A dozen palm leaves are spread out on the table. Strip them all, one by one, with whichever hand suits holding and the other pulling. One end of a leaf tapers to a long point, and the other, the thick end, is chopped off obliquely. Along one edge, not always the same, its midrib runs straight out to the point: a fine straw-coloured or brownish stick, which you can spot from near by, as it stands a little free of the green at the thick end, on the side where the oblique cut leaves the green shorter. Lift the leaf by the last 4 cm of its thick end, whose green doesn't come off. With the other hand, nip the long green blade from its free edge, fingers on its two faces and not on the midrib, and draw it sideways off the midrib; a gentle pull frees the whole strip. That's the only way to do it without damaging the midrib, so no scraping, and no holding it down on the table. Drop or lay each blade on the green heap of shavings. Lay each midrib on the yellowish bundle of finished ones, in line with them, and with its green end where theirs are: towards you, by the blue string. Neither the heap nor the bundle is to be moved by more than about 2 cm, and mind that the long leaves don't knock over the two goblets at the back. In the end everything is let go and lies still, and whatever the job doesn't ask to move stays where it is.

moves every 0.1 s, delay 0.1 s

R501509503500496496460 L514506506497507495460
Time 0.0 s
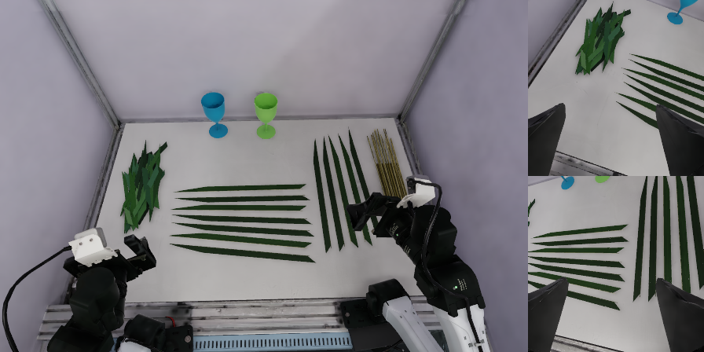C556 R564675346475534591592537512090 L421678324474528592594484531090

R503518507500493493460 L528512512495514490460
R516537516499494487460 L542522522490520484460
R526550524499496482483 L551528528486523480485
R534559530499496479488 L558532535484525477489
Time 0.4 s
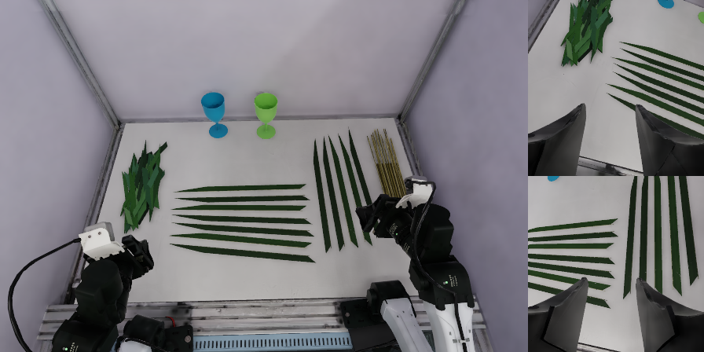C556 R569683348479540589595531508044 L427684327485537591595480524043

R538562534499496476500 L562532539483526475500
R540562538500495475500 L563533540482525475500
R542560540501495474500 L562532541481523475500
R540555539502495477500 L558530539482520477500
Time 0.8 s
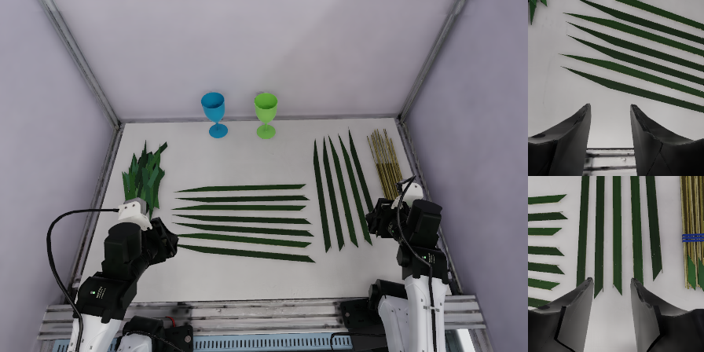C556 R581707356489554583599515504036 L442699337513562578594467511037

R539551538503496479500 L553527537483518479500
R532539533504497483500 L544517531488514483500
R527530528504498487500 L536503528493511486500
R520515520505499491500 L526489525500507489500
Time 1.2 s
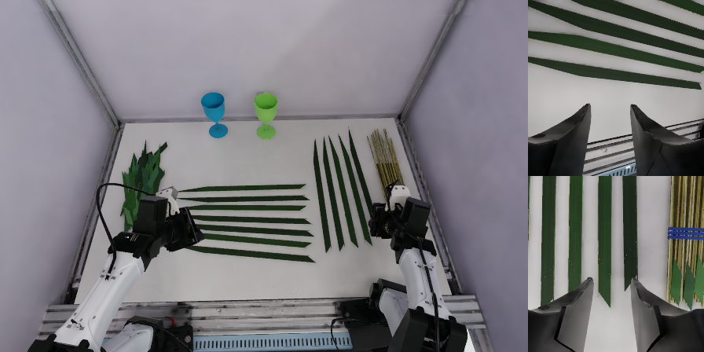C556 R589730362493566575600503507036 L455717344533579552589456511037

R516507515504500493500 L519482523504505492500
R511501509504500495500 L513481517506503494500
R508499506504500496500 L510480513506502495500
R507497504504500497500 L508479512506501496500
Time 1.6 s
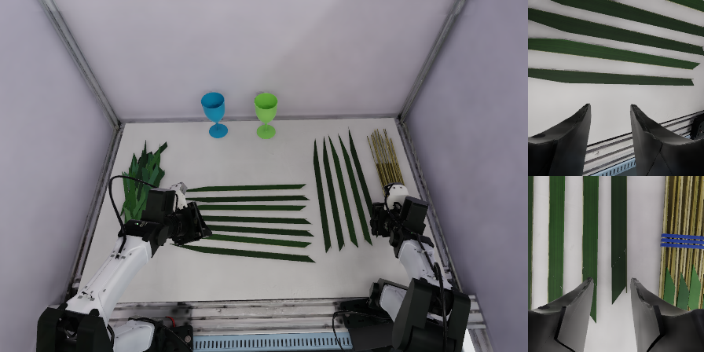C556 R592735365495566575600499508036 L459719347538580547587452510037

R506497503503501497500 L507479511506501496500
R505498501502501497500 L506480511506501496500
R504498501502500498500 L506481510506501497500
R504499501 L505484509505501497500
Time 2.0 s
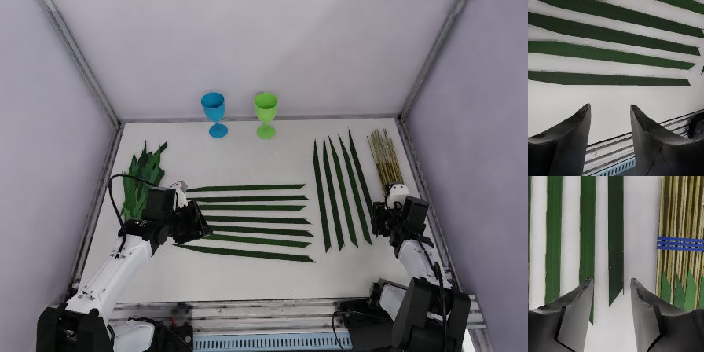C556 R593734366496565576600498507036 L460718348539579547587451509037

R503498501 L503488506504501498500
R501498501 L502494503
L500498500
hold
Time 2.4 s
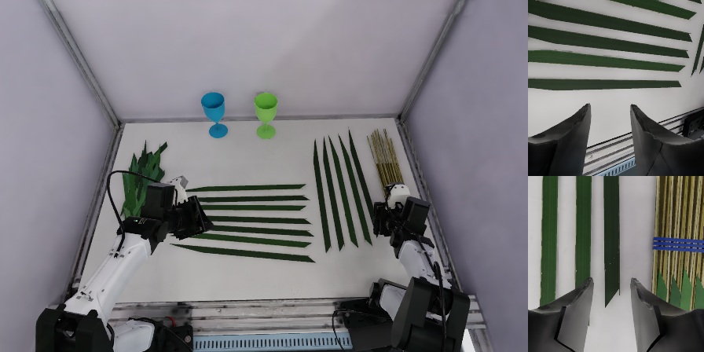C556 R594734366497564577600496507036 L461714350542576550586449506037

hold
R500502501499500501500
R501505501497501501500
R502508502495501502500
R502510502494501502500
R504508504494501502500
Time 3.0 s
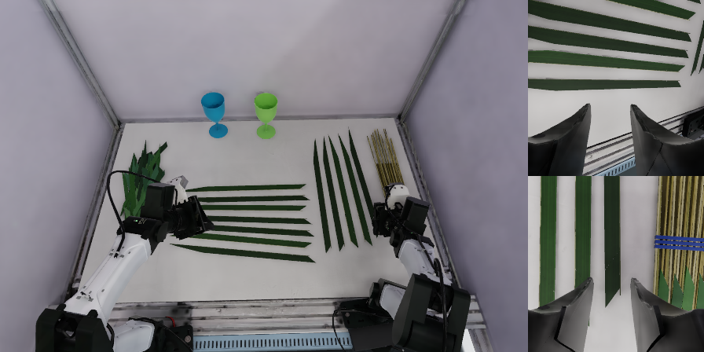C556 R594736366496566575600497507036 L461714350542576550586449506037

R505502506497501501500
R505500507498501501500
R503500506498501501500
R502502505498500501500
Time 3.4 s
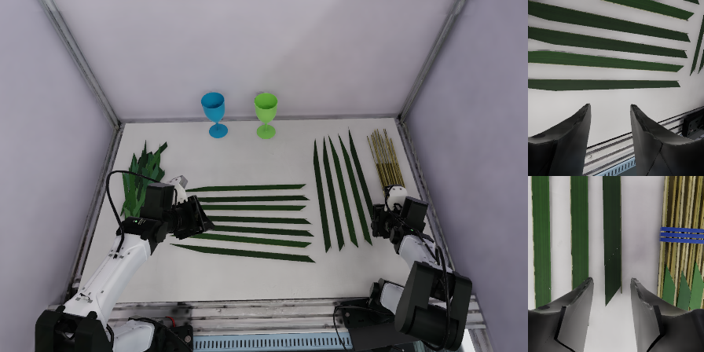C556 R594740365496570571600499507036 L461714350542575551586448506037

R501502504497500501500
R501502504497500501500
R502501504
R501502504498500501500
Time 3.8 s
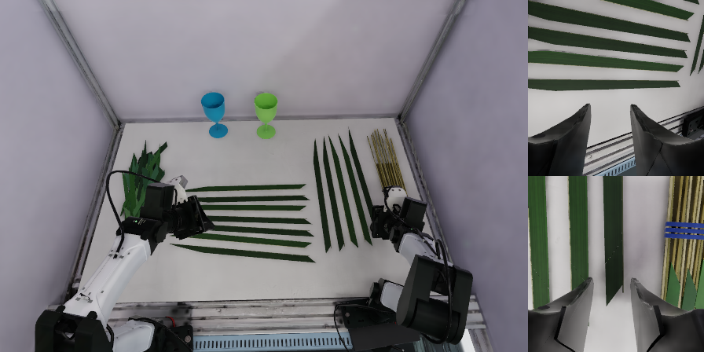C556 R594742364495573569600501507036 L461714350542575551586448506037

R501503503497500501500
R501502504
R501502503498501501500
R501501504498501501500
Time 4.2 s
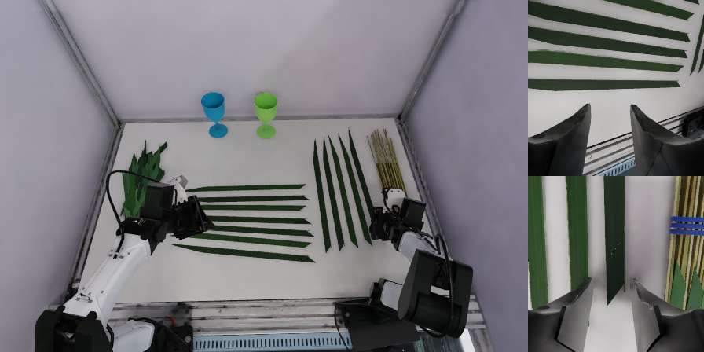C556 R594744363494575566600502507036 L461714350542575551586448506037

R501502503498501501500
R501504502497501501500
R501503502497501501500
R500504502497501501500
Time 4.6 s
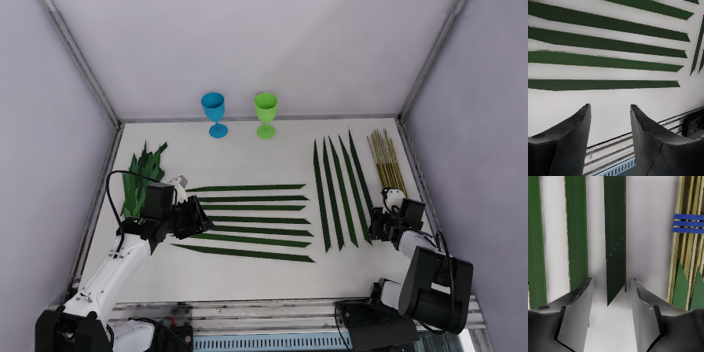C556 R594745363493576565600503507036 L461714350542575551586448506037

R500504501496501502500
R500504500496501502500
R499504498496501502500
R499504497496501502500
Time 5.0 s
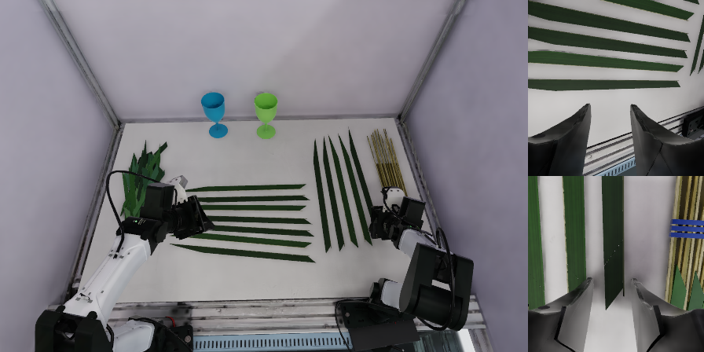C556 R594745364494575565600503507036 L461714350542575551586448506037

R499504497496501502500
R499504497496501502500
R499504497496501502500
R498504496496500501500
R498503495497500501500
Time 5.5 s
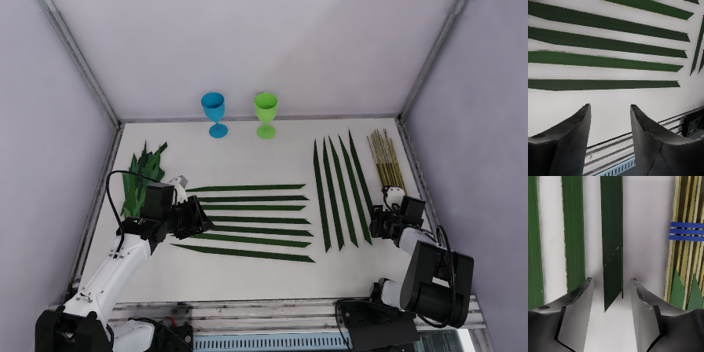C556 R594745365493576565600503507036 L461714350542575551586448506037

R498503494497500501500
R498503494
R498503494
R498503495
R498503495
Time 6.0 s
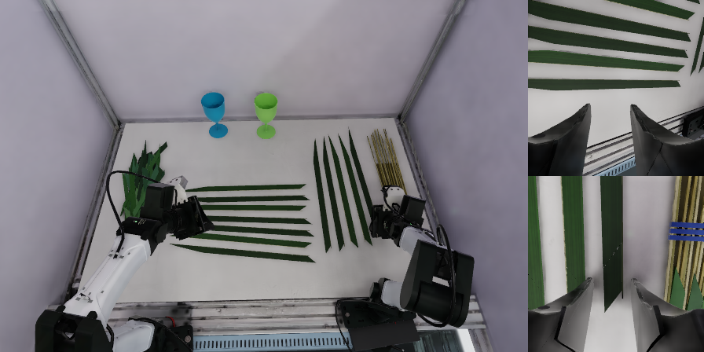C556 R594745365493576564600503507036 L461714350542575550586449506037

R498504495
R498504495498500499500
R498504495498500499495
R498504495498500499495
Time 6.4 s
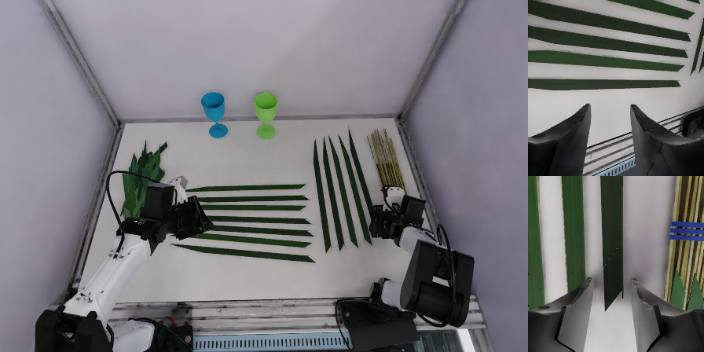C556 R594745365493576564600503506036 L461714350542575550586449506037

R499504495498500499493
R499504495498500500493
R498503496499500500493
R497503496499500500493
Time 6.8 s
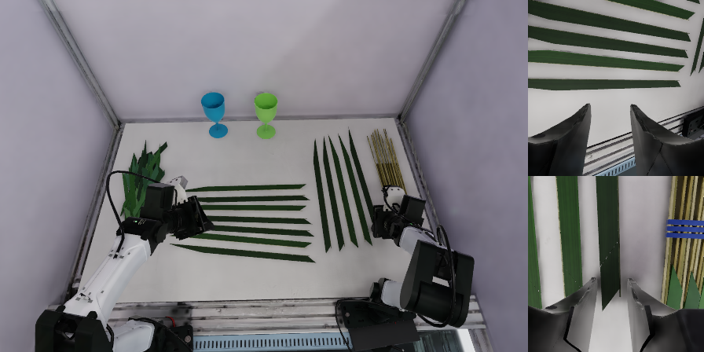C556 R595745364495577564600502505027 L461714350542575550586449506037

R497503497499500500493
R497503497499500501493
R498503498499500501493
R498503498499500501493
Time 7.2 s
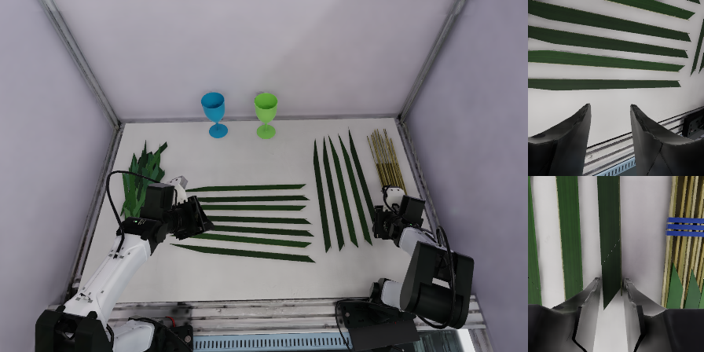C556 R595745364495577564600502505021 L461714350542575550586449506037

R498503498499500501495
R498503498499500501506
R496493500508497502500 L505499503501499498520
R494483503517495503500 L509498506502498496520
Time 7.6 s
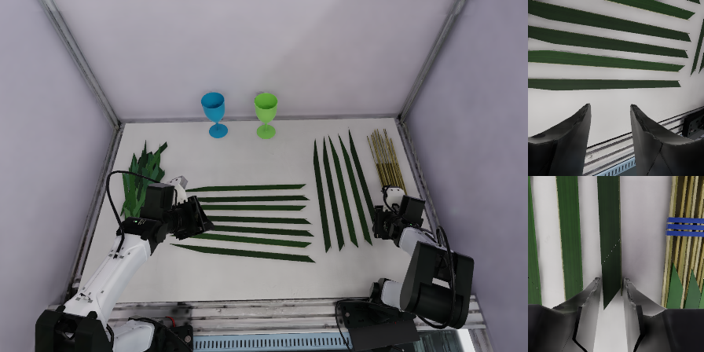C556 R595745364495577564600502505021 L461714350542575551586449506039

R488482481510497507500 L516497508502497493515
R483482463502498510500 L522497510502497491500
R469473457499502515500 L526497511501497489500
R456464458500505518500 L528498512501497488500
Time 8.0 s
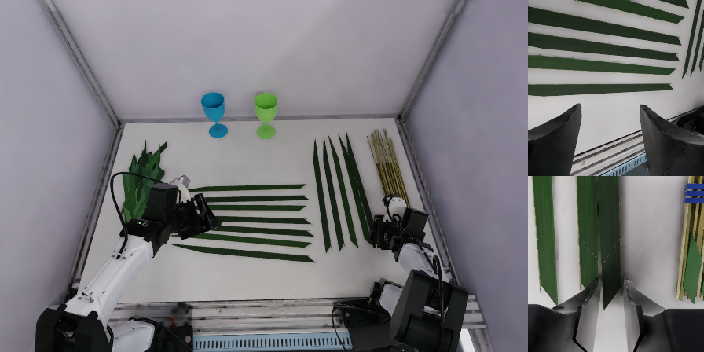C556 R592745356491575566600506506021 L464713351544573553584445505056

R448461469504508516500 L529499512500497487500
R447463478506510514500 L530498511500497487500
R449468488506511513500 L531497511500497486500
R456470497506514513500 L532496511501498486500
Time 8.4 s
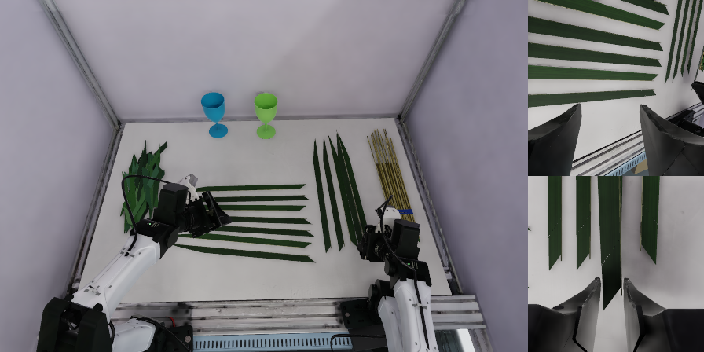C556 R574734344481570569598520507021 L473713354550567555577437507056

R456467505508515514500 L532498511501498486500
R453460513511516517500 L532498511501498487500
R437451518514515523500 L531499511501498488500
R420446520513513530500 L530500511501498488500
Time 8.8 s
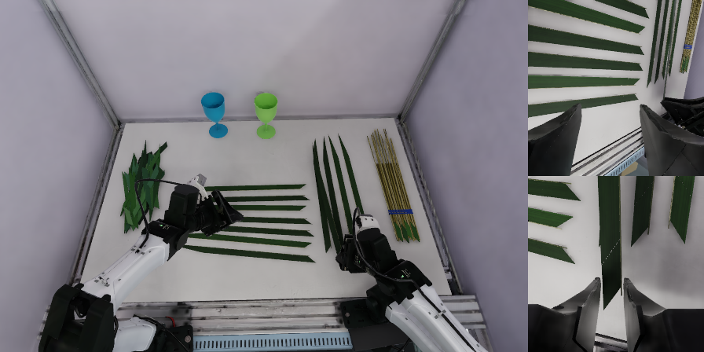C556 R558734335474573563596526509021 L481714356556561556570429507056

R404445520511510534500 L529503511501497490500
R391444518508507539500 L528506510501497491500
R393445522507508539500 L527508510501497493500
R395447523506507539500 L526510509501498495500
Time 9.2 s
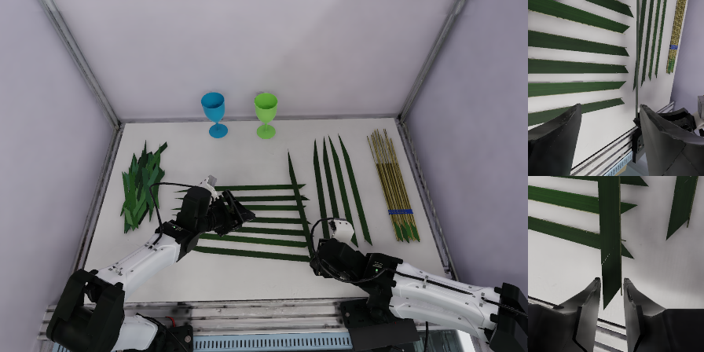C556 R537734332466573559593535510021 L490716357560556556564424507056

R411450525507506535500 L521510509501498496500
R424452526507505531500 L518510508501498497500
R441455524508504526500 L517511508501498498500
R453459521507503521500 L519513507
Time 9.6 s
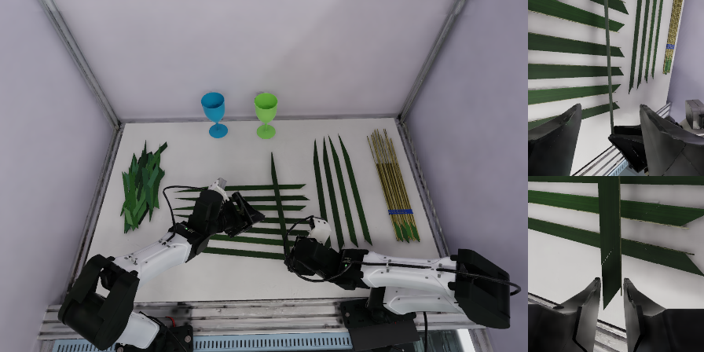C556 R520734334460571558589546505021 L497719358562555556562422507056

R462460518507502519500 L518514505
R467460516507502518500 L516513505499499499500
R468460515508501517500 L511508505500498499495
R469461514507501517500 L508506505500499499495
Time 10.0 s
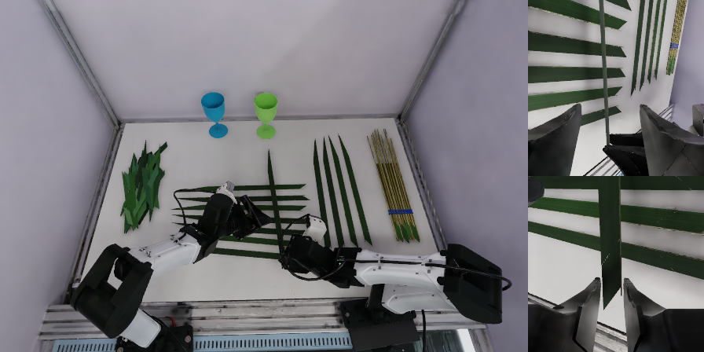C556 R517734335458570559587549504021 L501724358562555555563422507056

R470461514507501517500 L506502505500499499493
R470461514507501516500 L504500505500499499493
R472464513507501515500 L503500504500499499493
R479473510506501512500 L503499504500499499493
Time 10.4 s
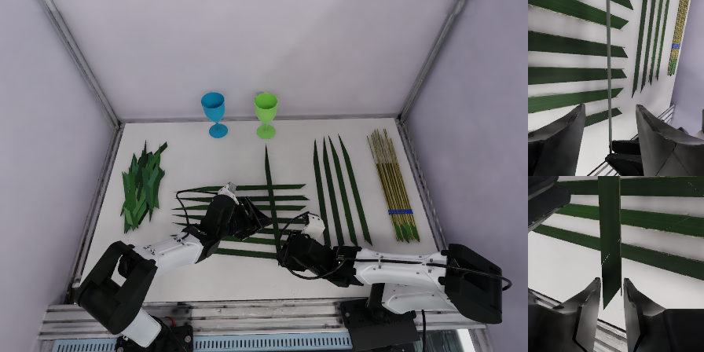C556 R514729337455566560584554505021 L502725358562556555563422508047

R488484507504501508500 L503499504500499499493
R494492505503501505500 L503499504500499499493
R497495503502501503500 L503499504
R499498502 L503499504
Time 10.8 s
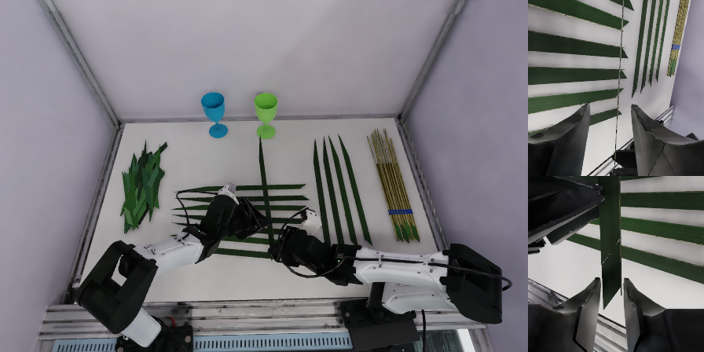C556 R509724339450560563580560507021 L502726358562556555562422509038

L503497504
R503502500 L503495504
R503503499 L502494503
R503503499 L502494503
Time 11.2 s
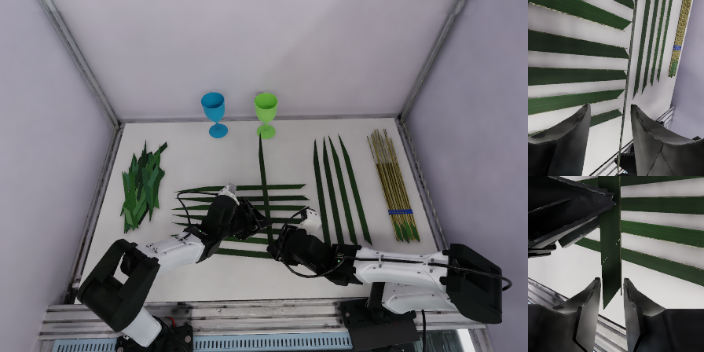C556 R509723339449558564579561507021 L503726358562556555562422509037

R503503499 L501495502
R502503499 L501497501
R502503498
R502503498
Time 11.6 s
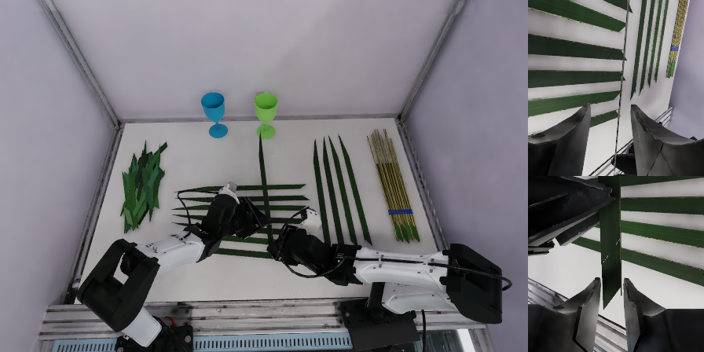C556 R509723339449558564579561507021 L503725359562555556562422509037

R502503499
R503503499
R502503499
R502502499
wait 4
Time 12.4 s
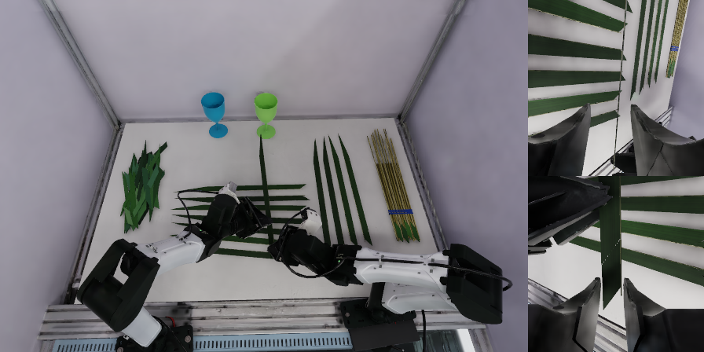C556 R509724339449558564579561507021 L503725359562555556562422509037

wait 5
L502497500
L504496501501501500500
L505495500
L504497500501501500500
